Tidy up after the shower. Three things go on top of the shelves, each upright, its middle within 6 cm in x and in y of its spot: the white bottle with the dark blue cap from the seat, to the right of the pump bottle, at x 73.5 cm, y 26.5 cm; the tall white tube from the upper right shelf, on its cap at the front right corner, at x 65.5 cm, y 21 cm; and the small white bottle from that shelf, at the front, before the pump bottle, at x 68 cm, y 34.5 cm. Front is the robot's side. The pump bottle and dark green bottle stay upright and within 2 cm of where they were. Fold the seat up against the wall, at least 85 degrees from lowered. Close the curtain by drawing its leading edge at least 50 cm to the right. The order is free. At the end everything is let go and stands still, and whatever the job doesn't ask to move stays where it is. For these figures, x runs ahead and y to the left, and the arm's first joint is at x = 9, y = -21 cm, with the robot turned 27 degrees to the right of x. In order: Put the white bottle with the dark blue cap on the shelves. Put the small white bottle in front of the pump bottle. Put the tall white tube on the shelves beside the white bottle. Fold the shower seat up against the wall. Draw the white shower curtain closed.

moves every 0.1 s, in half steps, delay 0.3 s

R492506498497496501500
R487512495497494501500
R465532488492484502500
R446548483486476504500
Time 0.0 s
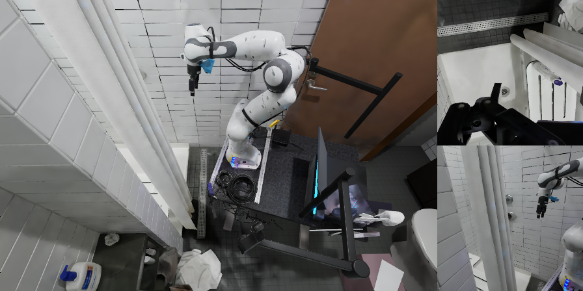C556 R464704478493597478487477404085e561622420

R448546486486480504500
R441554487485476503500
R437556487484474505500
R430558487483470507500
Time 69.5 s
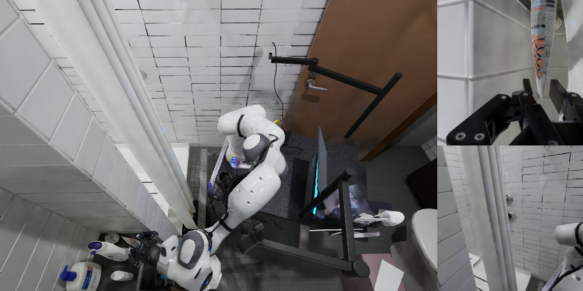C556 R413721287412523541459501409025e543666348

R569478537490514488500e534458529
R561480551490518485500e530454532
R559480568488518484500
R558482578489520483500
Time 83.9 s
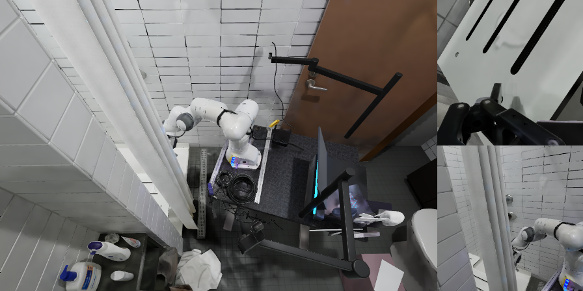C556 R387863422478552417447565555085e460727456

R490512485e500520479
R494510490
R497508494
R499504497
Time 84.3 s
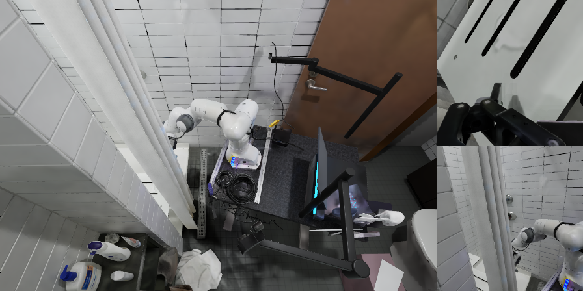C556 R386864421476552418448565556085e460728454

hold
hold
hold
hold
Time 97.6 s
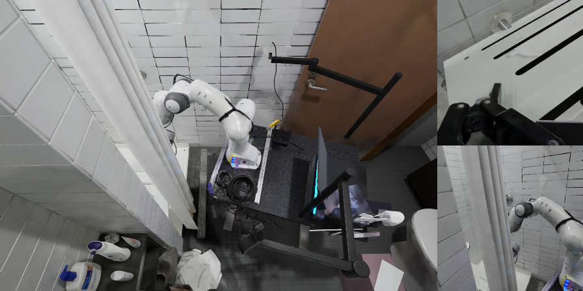C556 R386827405462569439418506557085e452675444

R489426458513460532500
R488430462513460532500
R488430462513460532500
R487430461513460532500
R487430461513460532500
R487430461513460532500
R488430462513460532500
R488430462513460532500
R487430461513460532500
R488430462513460532500
R487430461513460532500e519458519
R488430462513460532500e525468547
R488430462513460532500e531478573
R487430461512460533500e537486588
R487430461512460533500e540494591
R487430461512460533500
R487430461512460533500
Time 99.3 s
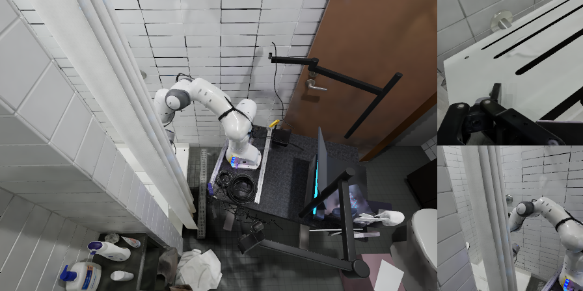C556 R386827405463570439418507557085e453677450

R487430461513462532500
R488430462514462533500
R488432462515462531500
R488432462514462533500
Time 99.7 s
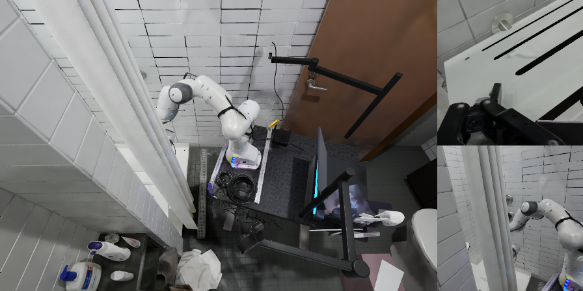C556 R386827405462569438418507557085e456680458

R488432462513462532500
R488432462513462532500
R491426457514460533500
R495420450514458533500
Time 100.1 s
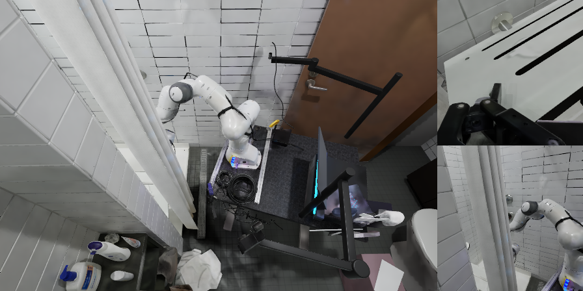C556 R386827405462569438418506557085e457681459

R496414444513456534500
R499408438513456534500
R499404434515454535500
R500400432515454535500
R498400431517454536500
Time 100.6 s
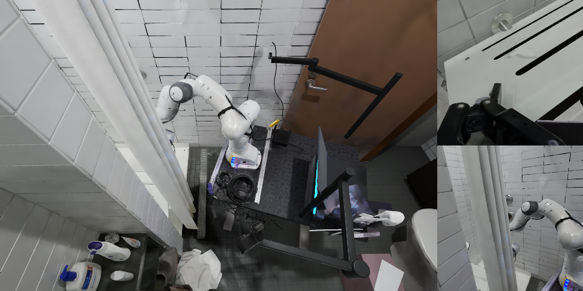C556 R386826404462569439418506557085e457680459

R498400431520454535500
R495402429520456535500
R492402430522456535500
R490404429523458533500
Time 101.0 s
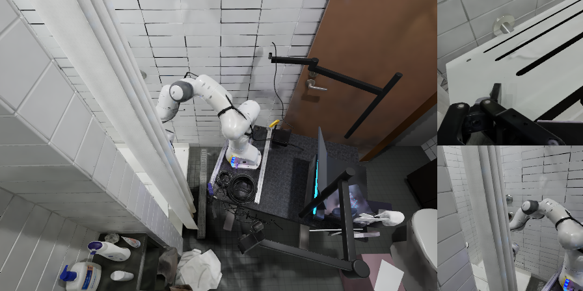C556 R386824402462570439417504556085e457679459

R487404430525458534500
R484406428525458534500
R481406429525458534500
R479410432525458534500
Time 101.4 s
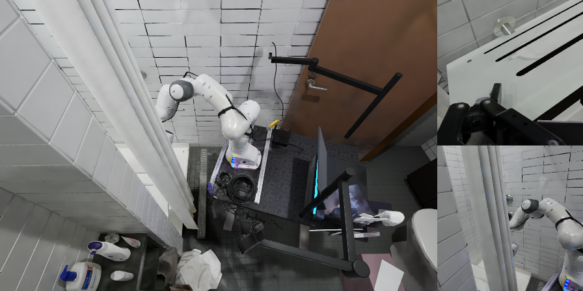C556 R386822400462573443417501556085e457677457

R478412434526458532500
R480414435526456532500
R479416437526456532500
R479420441524456531500
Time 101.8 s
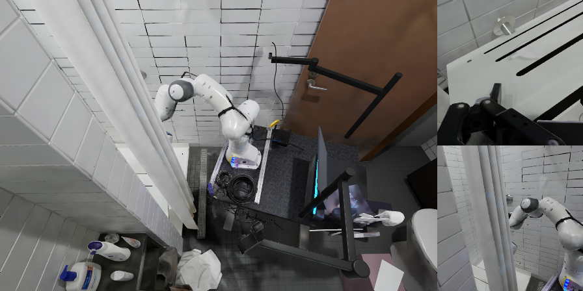C556 R386819397462576447417498556085e456675454

R480422444522456530500
R479424446522456532500
R480426448520456531500
R481432456518458530500
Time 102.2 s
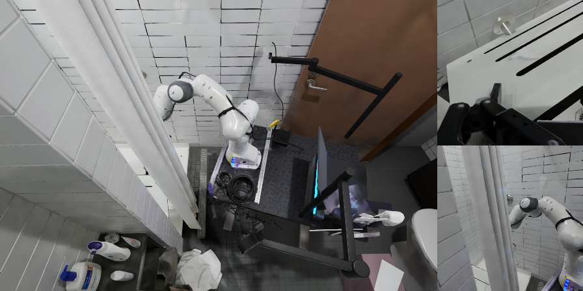C556 R386818395462578450417495556085e455673451

R481436463516458529500
R483442468516460529500
R483442468516460529500
R484446471515460526500
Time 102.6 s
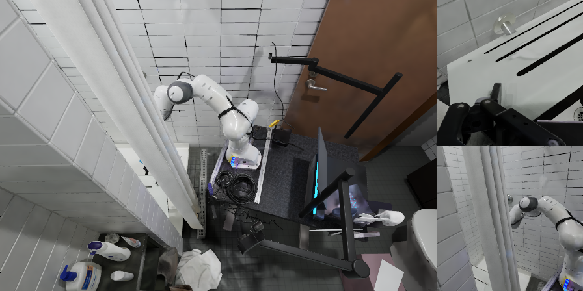C556 R386817394462579451417495555085e455673450

R485448476515462526500
R484450478515462526500
R484450478515462526500
R484450478515462526500
R484450478515462526500
R484450478515462526500
R484450478515462526500
R484450478515462526500
R484450478515462526500
R484450478515462526500
R487448466509470521500
R488450450502476517500
R489452440499480515500
R491454427495482513500
R493456415489490508500
R497460403484496500500
R499458400476498498500
R499460395468498496500
R501458387459498496500
R502454381450496496500
R505452380444496495500
R509450380440496493500
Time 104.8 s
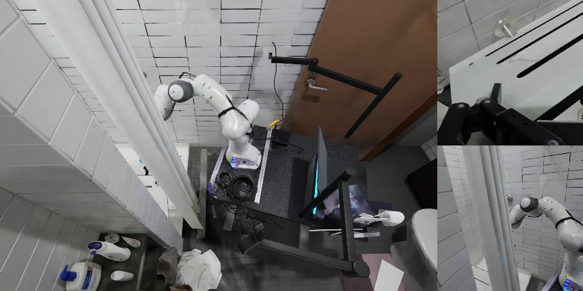C556 R386817394463577448418499557085e456675454

R514448385440490489500
R522446391443482483500
R525444398442476481500
R531440403444470477500
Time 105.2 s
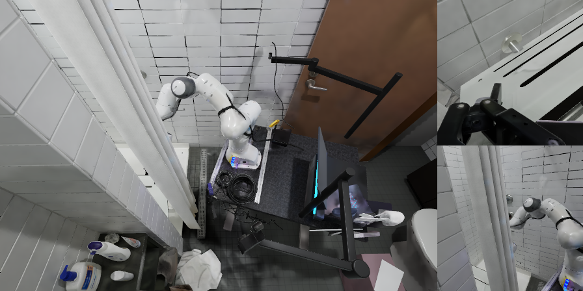C556 R386815392463567435420512558085e459678462

R534440407444468477500
R535440410445466475500
R535442410443466479500
R535442412441466480500
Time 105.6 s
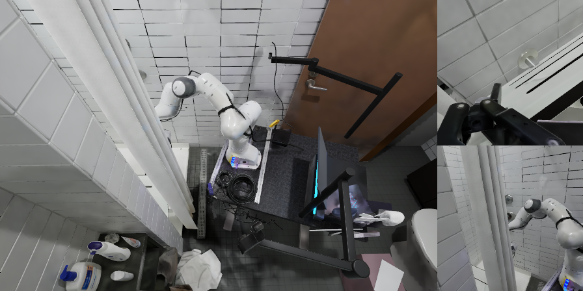C556 R386814392472553420418530548085e460680464

R535442412436466484500
R535442412435466486500
R535442412434466488500
R536442415433468489500
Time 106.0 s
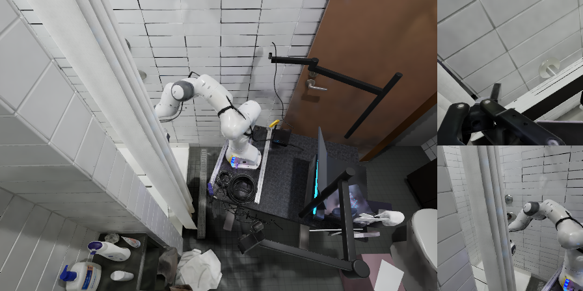C556 R387812393484538409416543533085e459686465

R534442419432468491500
R535442421430466490500
R533444425432466491500
R533448429436466493500
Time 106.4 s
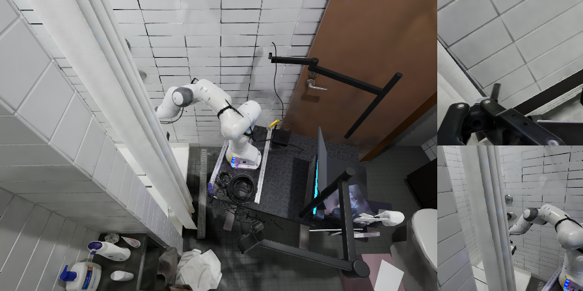C556 R388810394493518402415550515085e459699466

R534450432442466494500e495628432
R536452433448468495500e495616420
R530448427463470494500
R523446424473472490500
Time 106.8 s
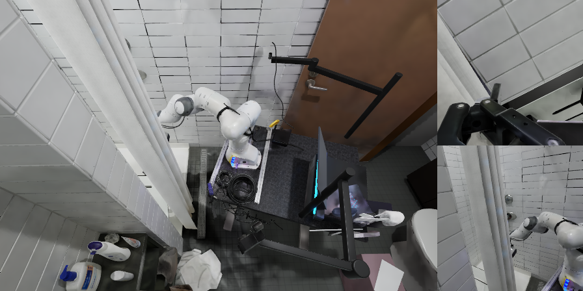C556 R388808394501495400414552497085e460715464

R523446424481474490500
R523448426483476489500
R524448429485476490500
R525448432486476488500e475496453
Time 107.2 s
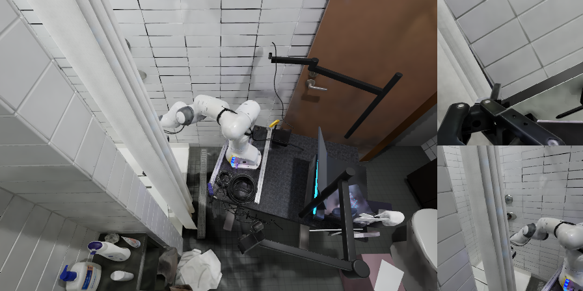C556 R388807394506486401415551488085e461725459

R527448433486474488500e474496450
R528448431486474488500
R523450426489474487500
R520454424489476487500
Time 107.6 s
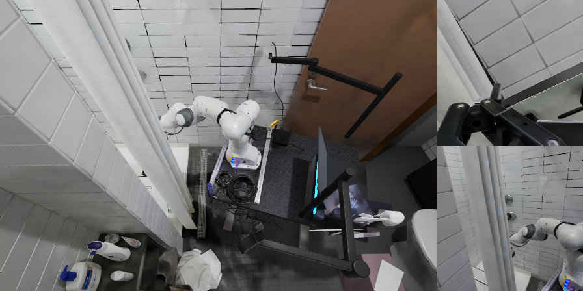C556 R388807393509486401416552485085e460726456

R519454422490480488500
R519456422492482489500
R521456418495486488500
R520454416498486487500e465438468
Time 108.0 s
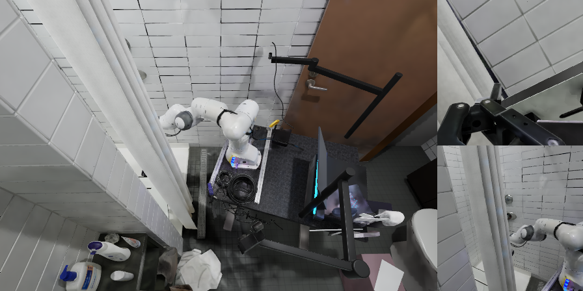C556 R388805392514487402418554482085e458726454

R521452409500488487500e461422468
R521452405502490488500
R522452399504490488500
R522454399506492489500
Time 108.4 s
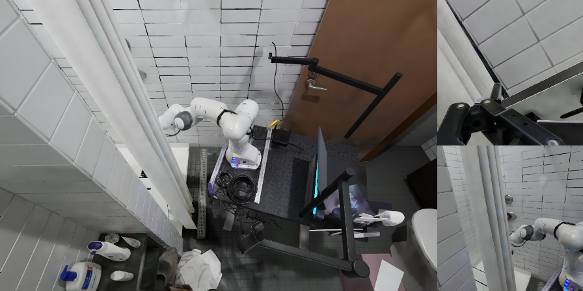C556 R388804391514489402419555482085e457723453

R520456398506494489500
R520458398508496489500
R520460398508498489500
R520464399508498489500
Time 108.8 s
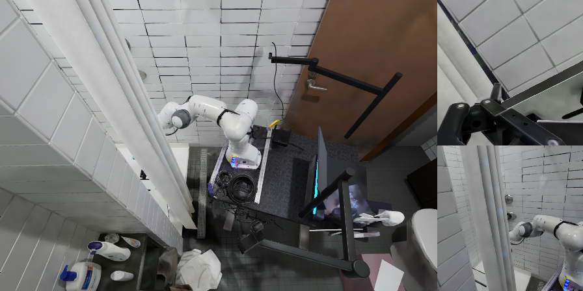C556 R388802386515493401420558483085e454715451

R520468399508500489500
R519470401510500490500
R518474403510500490500
R517478405510502490500
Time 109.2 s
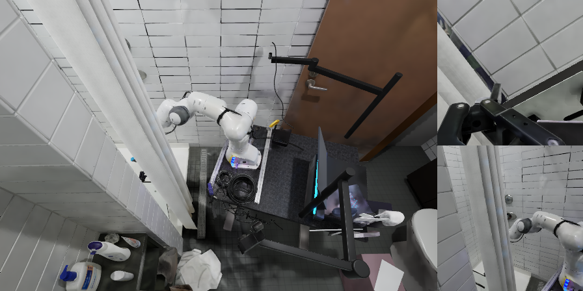C556 R388799380514497401422561487085e452707450

R517482409509502491500
R517486412507502490500
R517488425506502492500
R516492432505500491500
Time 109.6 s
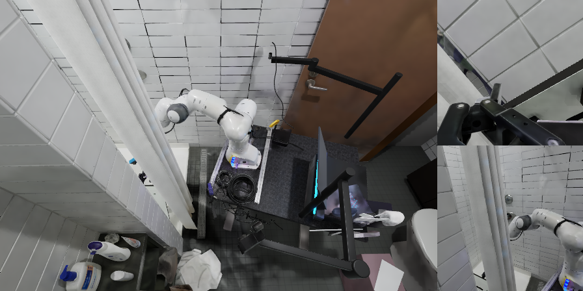C556 R388797374513501401423563491085e450700448

R516496436504500493500
R517498443504500493500
R517500443504502493500
R517502443505502491500
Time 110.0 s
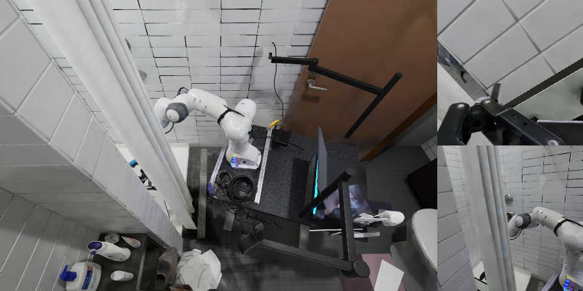C556 R388796368512502401423563492085e449697446

R516504445505502491500
R517506448506500492500
R517508450506500492500
R517508455506500492500
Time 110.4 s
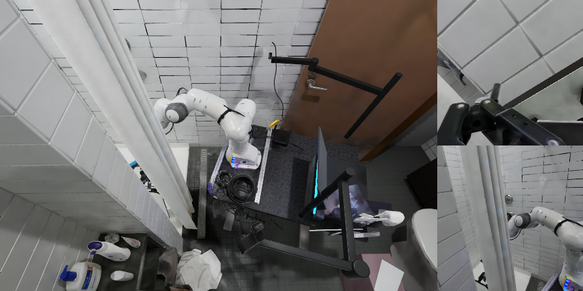C556 R388795364512502401423564492085e449696444

R517510459506500492500
R520512463508500493500
R518512471508500493500
R519512474508500493500
